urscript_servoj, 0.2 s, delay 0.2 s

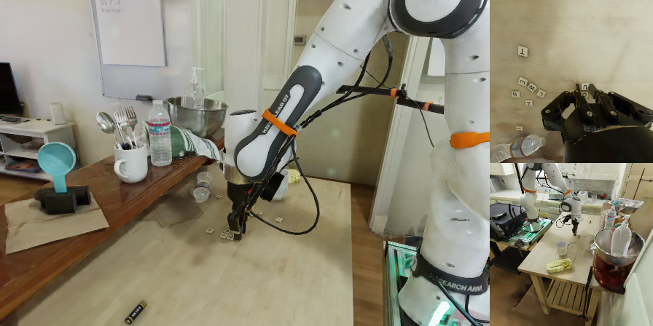R joints 12 14 -13 -139 6 152 -11, 485 -13 23, -1 0 -100, -7 100 0, 31. Camera 209 639 517, 36 -86 -37, -92 -40 4
servoj([0.2035, 0.2370, -0.2194, -2.4310, 0.1107, 2.6598, -0.1949])
rq_move(165)

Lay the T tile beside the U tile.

servoj([0.1181, 0.1254, -0.3433, -2.5347, 0.0935, 2.6490, -0.2526])
rq_move(166)
